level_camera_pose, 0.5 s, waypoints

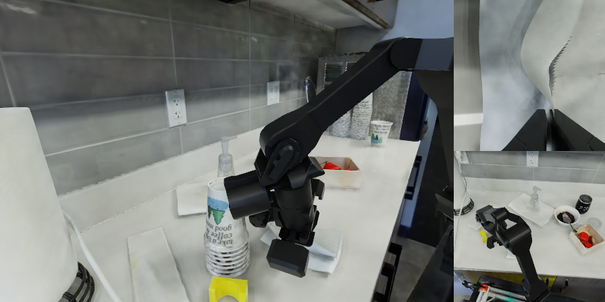R 140 323 398, 26 90 35, 44 -43 79, 1. Camera 367, -1 31 95, 100 4 0
R535581349526590535544457579001

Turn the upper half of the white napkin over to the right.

R541565361512599510551485585000
